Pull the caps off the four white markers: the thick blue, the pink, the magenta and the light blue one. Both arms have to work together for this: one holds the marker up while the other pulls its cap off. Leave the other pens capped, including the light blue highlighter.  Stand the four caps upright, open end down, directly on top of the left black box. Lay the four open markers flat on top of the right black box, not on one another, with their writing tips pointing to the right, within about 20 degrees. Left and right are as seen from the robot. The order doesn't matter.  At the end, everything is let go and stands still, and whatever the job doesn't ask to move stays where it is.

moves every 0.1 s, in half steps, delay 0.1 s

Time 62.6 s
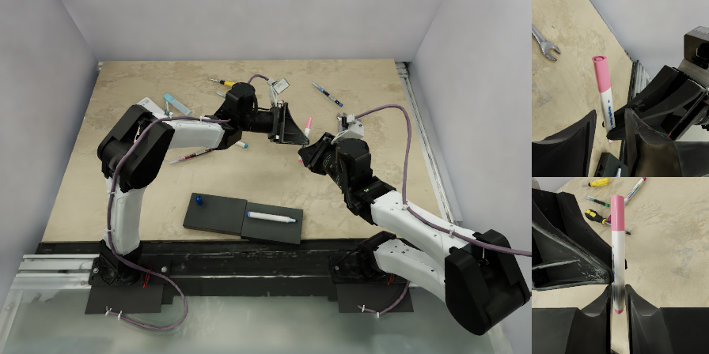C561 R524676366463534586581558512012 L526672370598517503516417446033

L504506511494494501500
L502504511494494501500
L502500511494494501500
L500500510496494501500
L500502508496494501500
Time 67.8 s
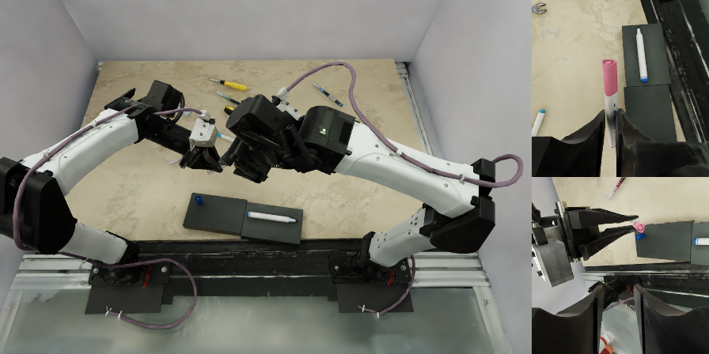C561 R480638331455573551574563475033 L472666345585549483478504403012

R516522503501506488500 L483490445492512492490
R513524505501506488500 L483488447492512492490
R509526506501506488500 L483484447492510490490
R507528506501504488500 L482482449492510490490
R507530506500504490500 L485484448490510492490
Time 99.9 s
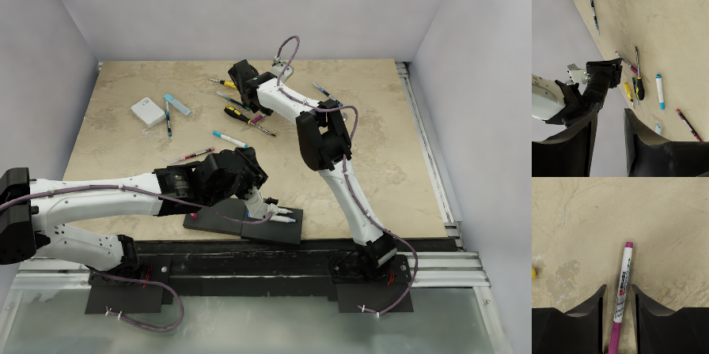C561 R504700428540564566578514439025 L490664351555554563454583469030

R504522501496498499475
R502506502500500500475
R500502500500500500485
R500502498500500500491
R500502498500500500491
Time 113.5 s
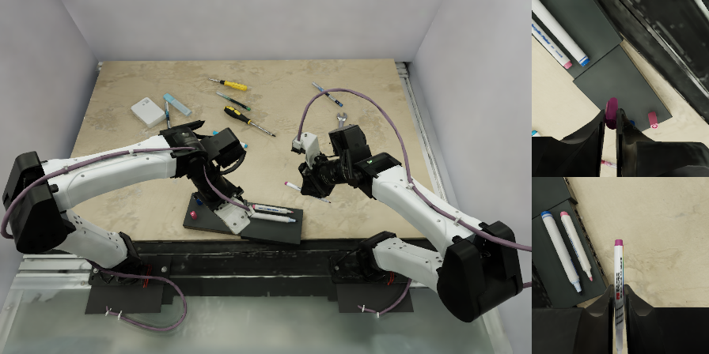C561 R522686342436572526551515585009 L472682325529594481428508431012

R493494494501494506492 L471522475485494513490
R493494496 L474520478487496512490
R496498499 L477514483490498510490
L484508488492498507490
L492502492497500505490
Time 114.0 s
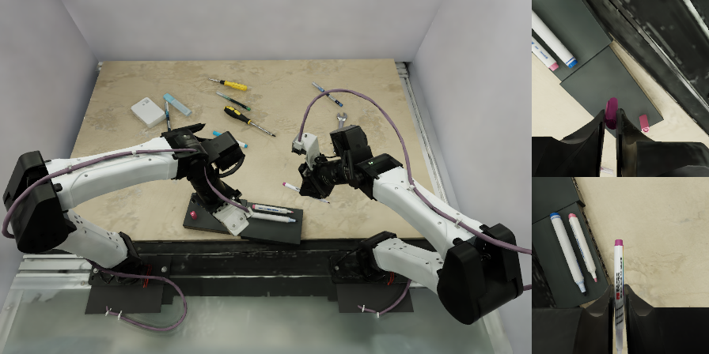C561 R521686341433570525548516586009 L470685323525594477430501429012

L495502495
hold
hold
hold
hold
hold
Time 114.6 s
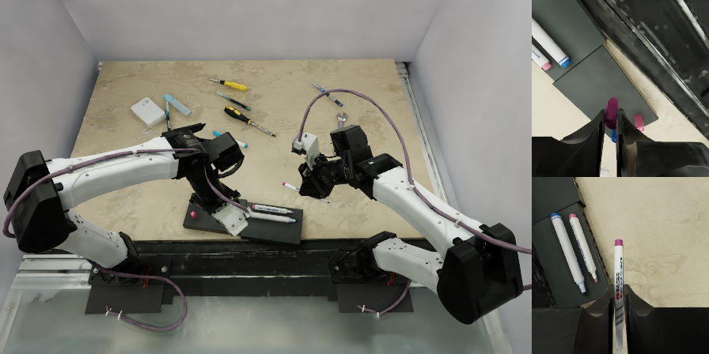C561 R521686341433570524548516586009 L469685322524594476430500428012

hold
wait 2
L499516504
L499534504
L501544506
L508544510
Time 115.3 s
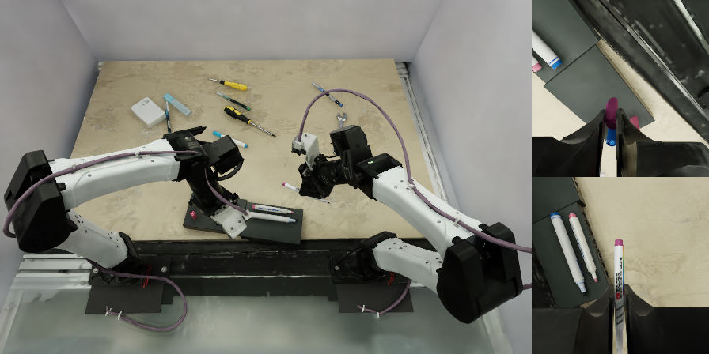C561 R521686341433570524548516586009 L467688321522594474430496428012

L513534515506502493490
L515526516506502491490
L515520516506502493490
L515516514506502493490
L515510514506502493490
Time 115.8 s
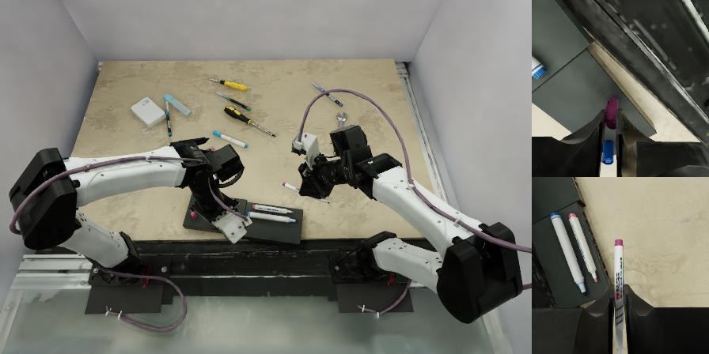C561 R521686341433570524548516586009 L467695321521594474430495428012

L512508513506502493490
L512504513506502493490
L510502510505502495490
L510500510505502495490
L510500510505502495490
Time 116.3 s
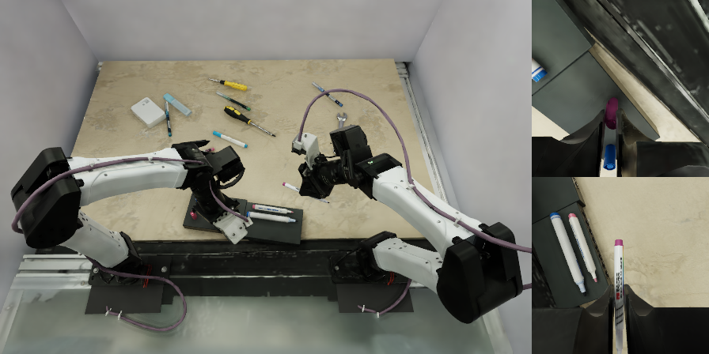C561 R521686341433570525548516586009 L467696321522594474430496428012

L510500510505502495490
L510500510505502495490
L510500510505502495514
L508500510503502495511
L508500510503502497510
L501498504
hold
L496498501
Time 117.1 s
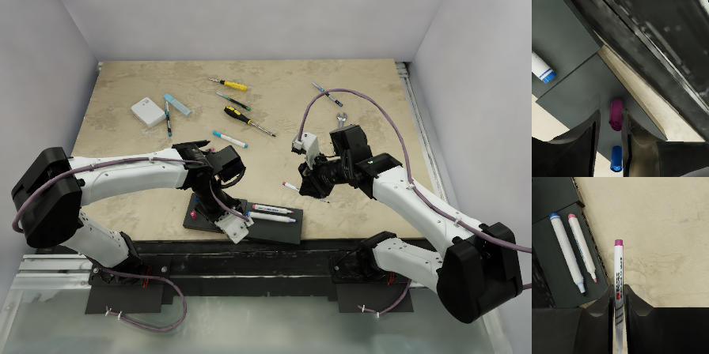C561 R521686341433570525548516586009 L469697322524594476429500429023

L496490501
L496482499
L500480500
L500476500
L502472500
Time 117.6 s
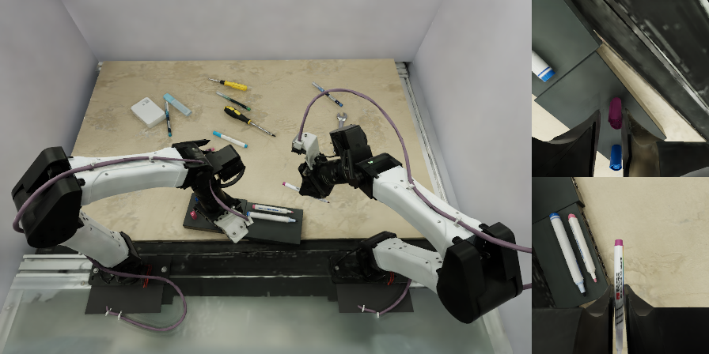C561 R521686341433570525548516586009 L469696322523594475430499429023

L500470500
L500466500
L500466500
L500472500
L498476498
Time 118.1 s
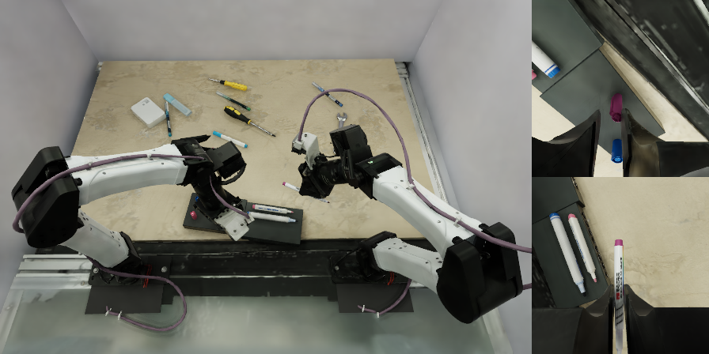C561 R521686341433570525548516586009 L469693323523594475430498429023

L498480498
L500480500
L500480500
L502480500
L502482500
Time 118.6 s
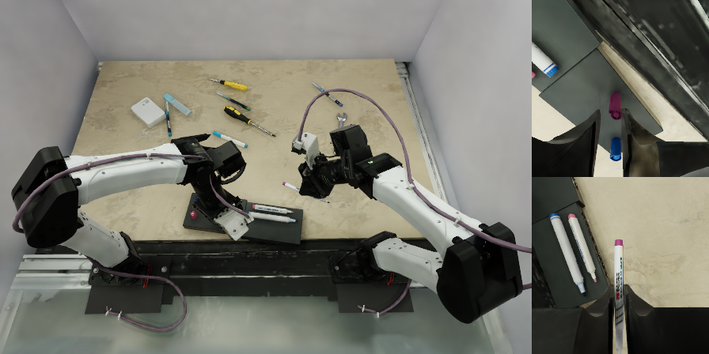C561 R521686341433570525548516586009 L469693322522594475430498429023

L502488500
L500494500
hold
hold
hold
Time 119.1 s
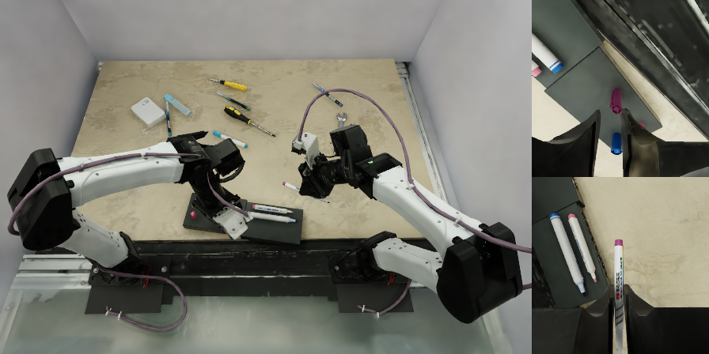C561 R521686341433570525548516586009 L469691322523594475429499429023

L502480500
L504460501
L500434510500492502504
L492420517499484504500
L485442511499484506500
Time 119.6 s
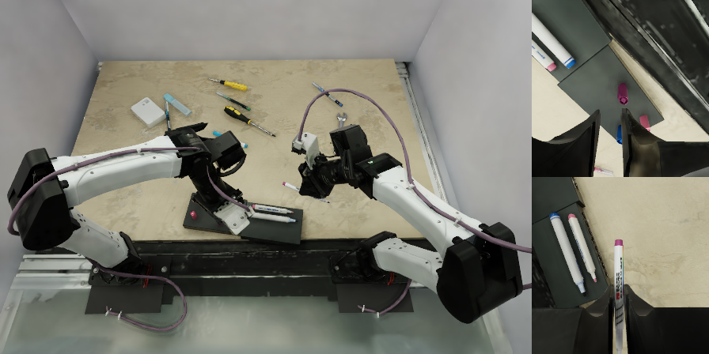C561 R521686341433570525548516586009 L471682325526594477430502428026

L473454519495472511500
L466464525492460517500
L464462541492450519500
L465466550492444519500
L462478545489444522500
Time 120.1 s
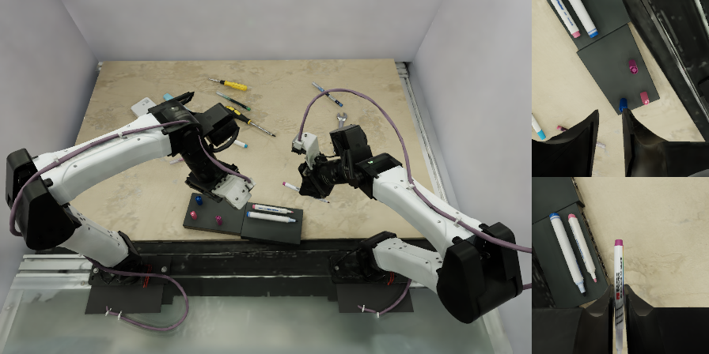C561 R521686341433570525548516586009 L467671333527595484447501415026

L460484542487442522500
L463486539489442522500
L465490537489442520500
L470496532489442520500
L473500529490442518500
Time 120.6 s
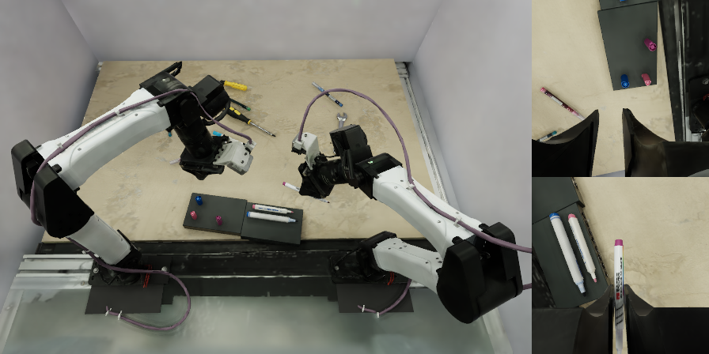C561 R521686341433570525548516586009 L462666341524596488475495403026

L480504528490440518500
L484506527490440516500
L488510526492440517500
L490512527492438517500
L493514525493438515500
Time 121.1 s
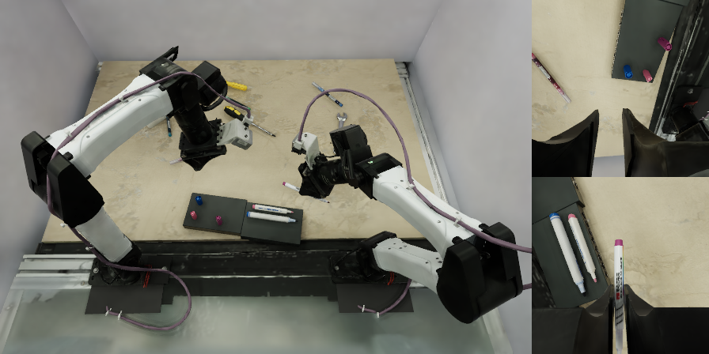C561 R521686341433570525548516586009 L459664347519598492508491401026

L494514527495438515500
L496516526495438513500
L498516526495438513500
L502518527497436512500
L504520529497436512500
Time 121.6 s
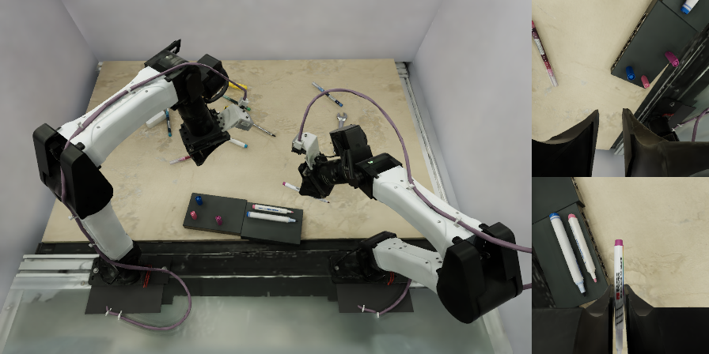C561 R521686341433570525548516586009 L458665352514599496544490411026

L506522530497436512500
L507522532500436510500
L509524535500436510500
L511524535502436511500
L514526538502436509500
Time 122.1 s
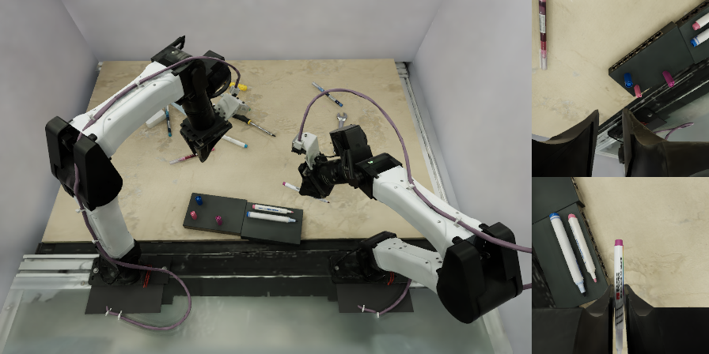C561 R521686341433570525548516586009 L459667356509600499572493431026

L514528538504436509500
L516528540505436507500
L517530543507436506500
L519530545509434506500
L518532547509434506500
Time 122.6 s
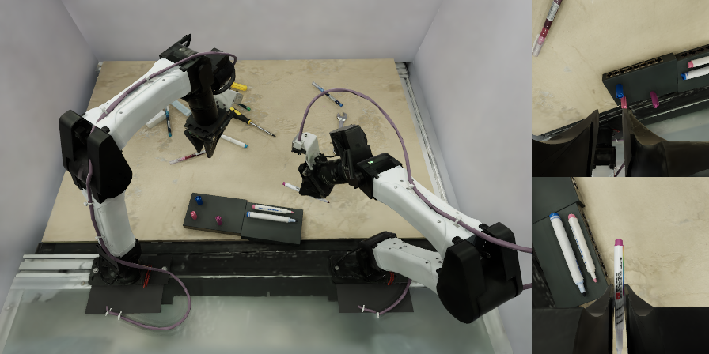C561 R521686341433570525548516586009 L461669359505600502590496456026

L520532549509434506500
L521534552511436505500
L521536552511436505500
L520536551511436505500
L521536554514434503500
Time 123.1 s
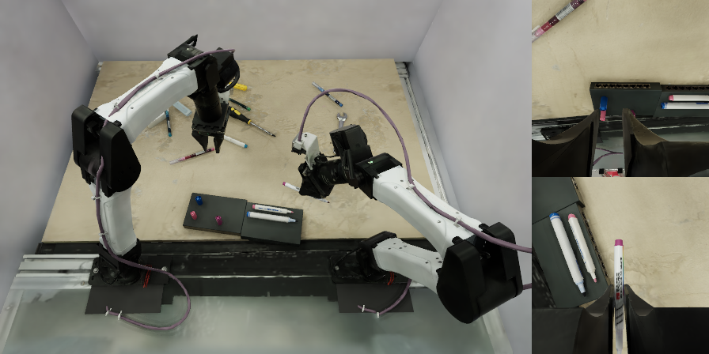C561 R521686341433570525548516586009 L465673366500600506600501493026

L519536555514434503500
R497500497 L519536555514434503500
R493498496502498500492 L520536558514436503500
R478498487504492499492 L518538559516436503500
R465496480508486500492 L518540559516436501500
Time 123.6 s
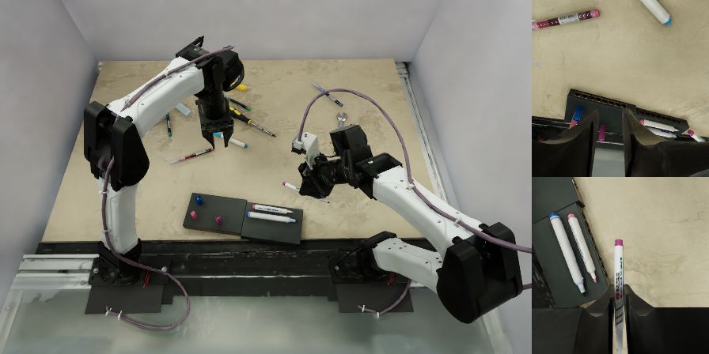C561 R521686341433570525548516586009 L468677371496599510597502524026

R450492469512478501492 L516540559516434501500
R442488467516476503492 L515540561518434502500
R435484461520476504492 L515540563518434502500
R432482456521474507492 L513540562518436500500
R431482452521474509492 L513540562518436500500
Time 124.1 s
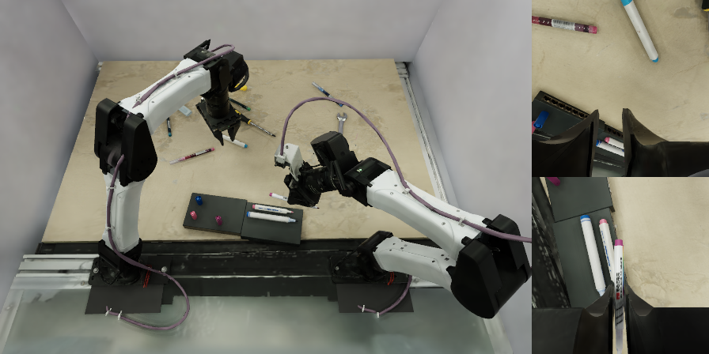C561 R511685333430570516533511594009 L471682379491599514583500555026

R438486454518478510492 L512538560518440500500
R454492467514486509492 L507532553516452501500
R463502473512490509492 L504530548516456501500
R472514478510494508492 L502528546516460501500
R475520474510492508492 L503528544514462501500
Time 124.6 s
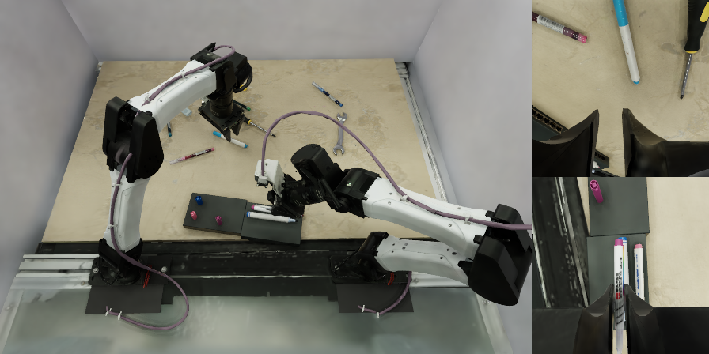C561 R500683324426566510517504599009 L473686385488598517563494577026

R478518479508494508492 L502528539514468503500
R484516490508498508492 L500528537512472503500
R488516499507500508492 L497526532510478502500
R494522501505502505492 L498524530510480502500
R494524499 L498524528509482504500
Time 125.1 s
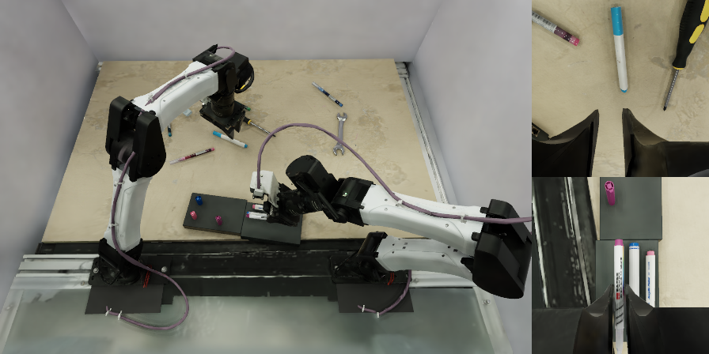C561 R498686321424565509514501599009 L474687388486597519553491584026

R494526499 L498524528509482504500
R495526497 L496526528507482504500
R497522497 L497524524507486504500
R497514497 L497520522507488504500
R497510497 L496518520505492505500
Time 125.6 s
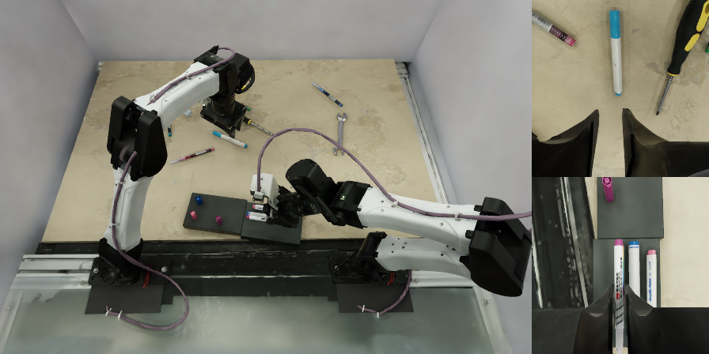C561 R498689321424564510514501599009 L474688390486597520547489588026

R497510497 L496518520505492505500
R497510495 L494518517505494505500
R499512496 L493518513503494505500
R499510496 L496512507
R498506498 L495508503
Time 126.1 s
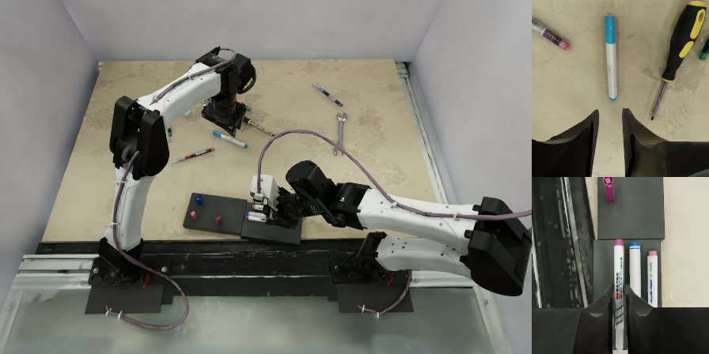C561 R498690321424564510514501599009 L474689392484596522545487588026

L498506502
L498504500
L498504498
L499504496
hold
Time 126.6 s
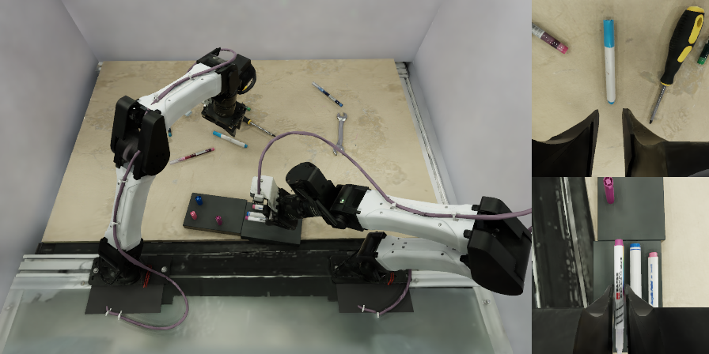C561 R498690321423563511514500599009 L474690393483596522544487589026

L499502496
L499502496
L499502496
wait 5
R502514500
R502524500
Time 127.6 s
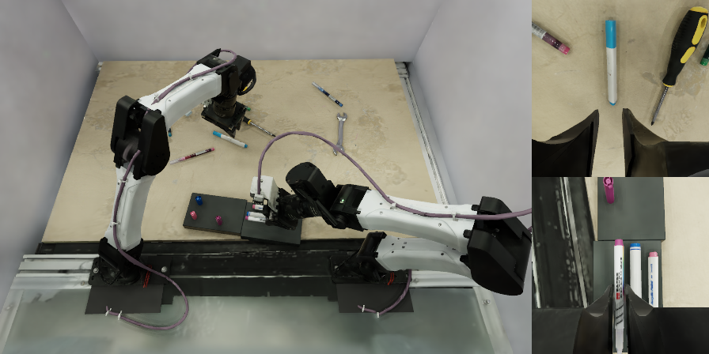C561 R498690321423563511514500599009 L473691392482596522544488589026

R500532500 L500516502
R496526501 L497532505
R490512506503498507492 L496548509
R488506508504498509492 L497550514
R486500507504498509492 L500546516
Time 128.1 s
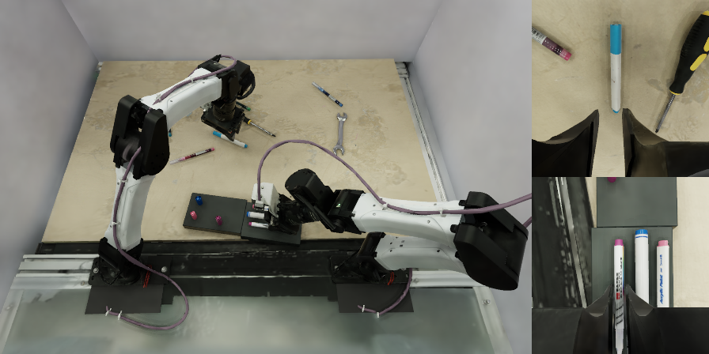C561 R499697320426566510514502599009 L472695392482596521543489589026

R489500506504498509492 L501546515
R491498504503498507492 L503542513
R493500503 L502538511
R496500501 L502530509
L503526507
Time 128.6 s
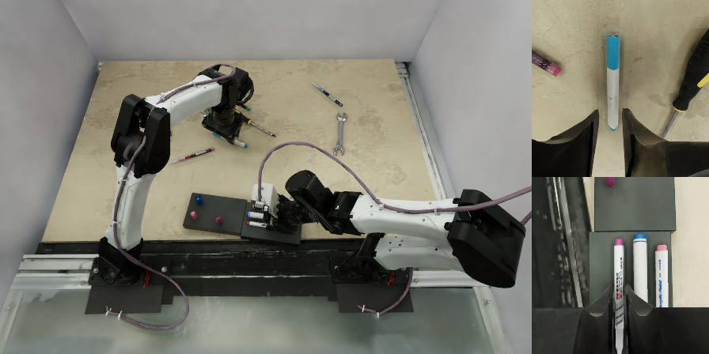C561 R498698321424564511514500599009 L472702394482596522542487590026

L503520505
L502518502
L500516500
L500514498
R500500500500498500514 L500512498
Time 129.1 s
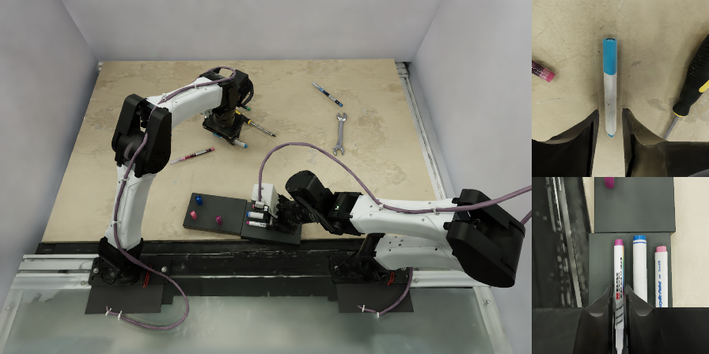C561 R498698321423563511514500599009 L472704395483596523542486590026

R500500500500498500506 L500512498
R500500498500498500505 L500510498
L500508498
hold
hold
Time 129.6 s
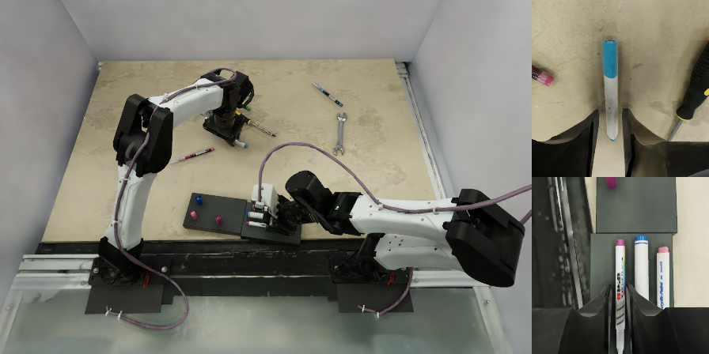C561 R498698320423563510513501599015 L472705394482596522544488589026

hold
R500492500
R500486500
R500474500 L502498500500500500473
R500464500 L500498500500500500473
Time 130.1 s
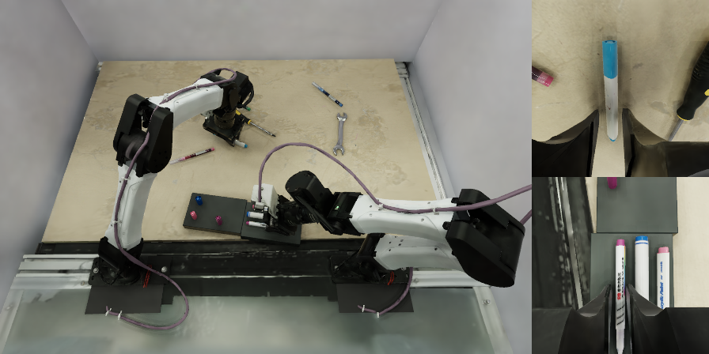C561 R498698320423563510513501599015 L472706394483596522544488589016

R497442503 L502478500500500500484
R490422506 L503456503502500500488
R494410511492506507500 L509426498502506500488
R502412511486512509500 L514402491504512501488
R514428513472520514518 L523404470505528505490
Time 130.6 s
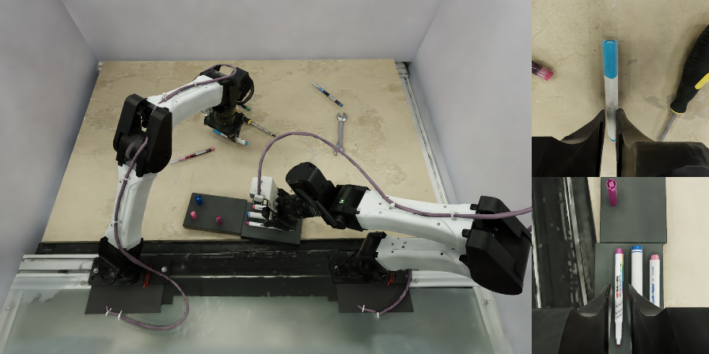C561 R497687322421561510514501599015 L473700396483596523545487588012

R518442512461524518518 L531410452504540509490
R516450512454526523513 L538414441508550510490
R510450510453524527500 L540412439512556509490
R508444510454522531500 L533416442514556509490
R508442510455522535500 L524426446516556512490
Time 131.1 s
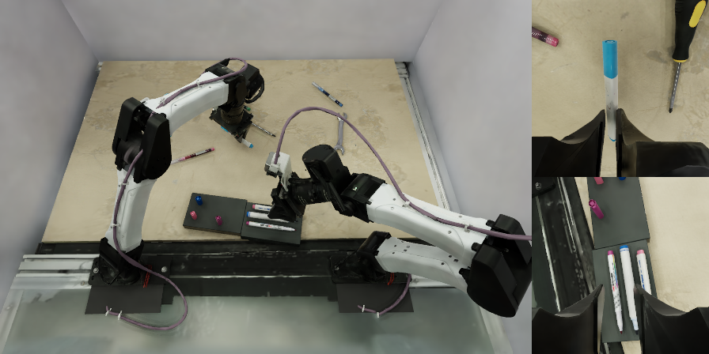C561 R501681326417555511529526592033 L480691385486595526568490573012

R510440510455520537500 L522436447515556514490
R510442508457520538500 L519444449517556514490
R515446507457518540500 L521444451520556513490
R520448504457516540500 L522442454521556509490
R523444505457514540500 L522440458523554509490
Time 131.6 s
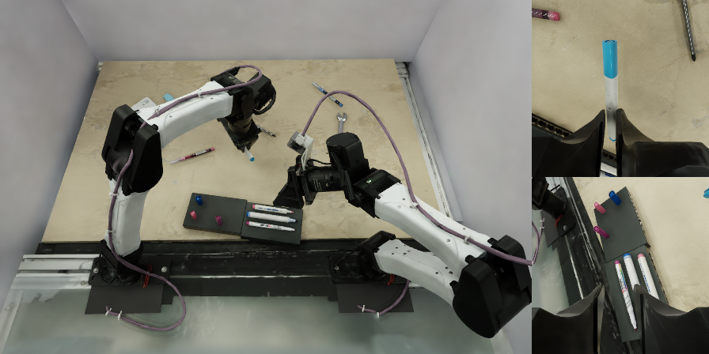C561 R506673331410540515536554576032 L484687373489594533589495545012

R526438504458512542500 L521442462523554507490
R529438500458510542500 L519446461525554509490
R531438497458508542500 L517448459525554509490
R517446489463504539500 L517448461525554509490
R501454486468502536500 L517448461525554507490
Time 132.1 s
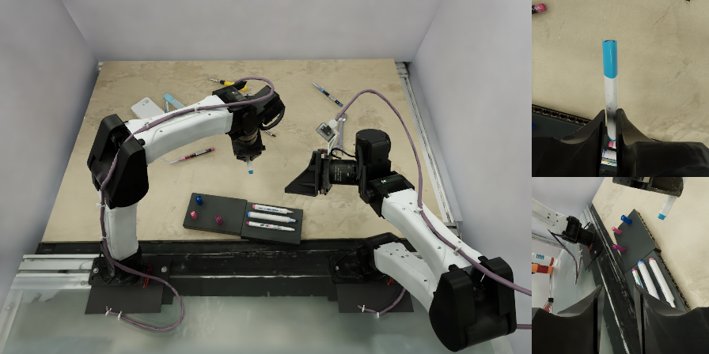C561 R512666334405524519531576557032 L486683364495592540599499516012

R485468482478498526500 L514450462525552507490
R478472487488498518500 L512452464525552507490
R481474494495498511500 L510454463527552508490
R488480497499500506500 L510454465527552508490
R495488503 L508454465527552508490
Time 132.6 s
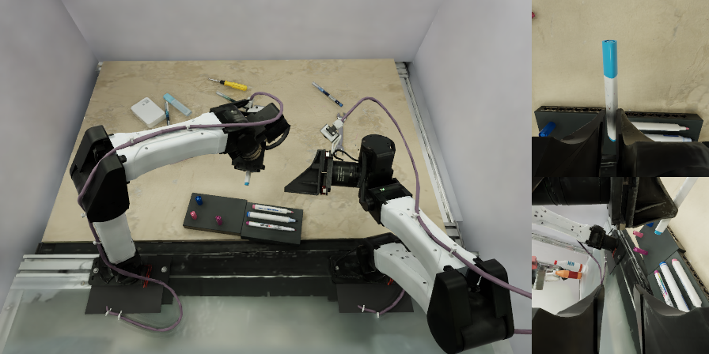C561 R510662332402514516520585548032 L488680352503588547598507480012

R497492503 L509454467529552508490
R497492503 L507456469529550508490
R497492503 L507458469529550508490
R497494503 L507458469529550506490
R499496504 L504458470529550506490
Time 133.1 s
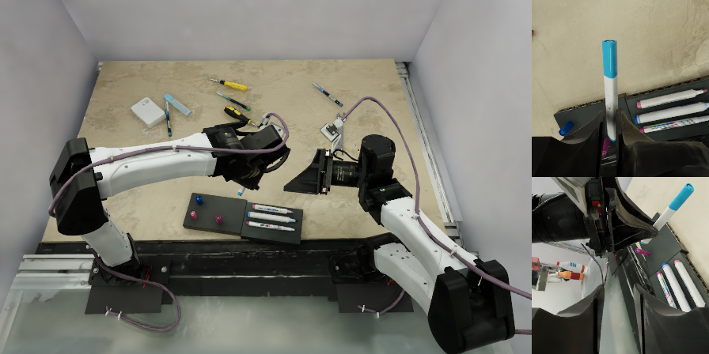C561 R510662332402513517520586547032 L488678343512584552585519450012

R499498504 L504458470530550504490
L504458472530550504490
L504460472532548505490
L504462472532548505490
L506464475532548505490
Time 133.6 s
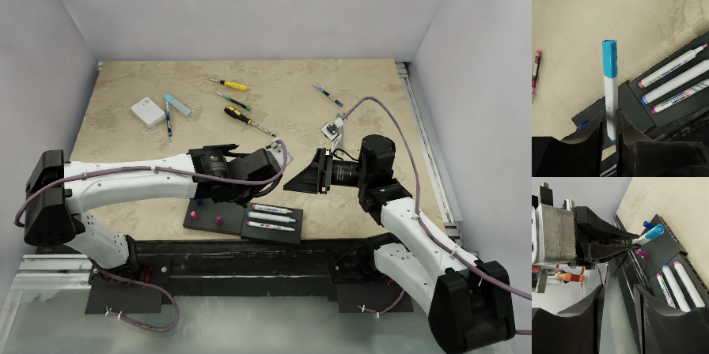C561 R510662332403513518521586547032 L486676335523580556563532429012

L505464477530544504490
L507466487527532500490
L508466492525528497490
L508470493523524497490
L506470491521524496490
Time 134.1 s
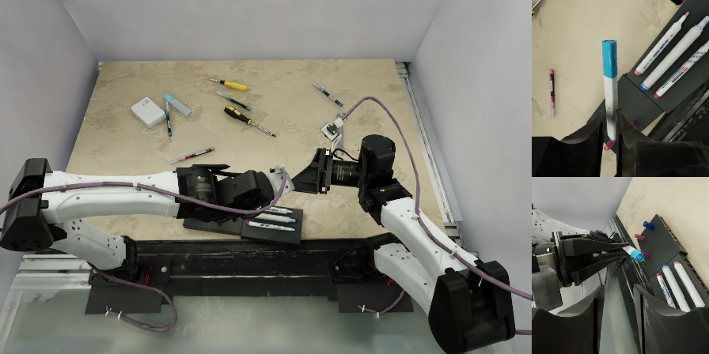C561 R510662332403513518521586547032 L484675330530576557542543420012

L508468492520520494490
L508470492518520494490
L508470492520520494490
L508472492518518494490
L509472496514512493490
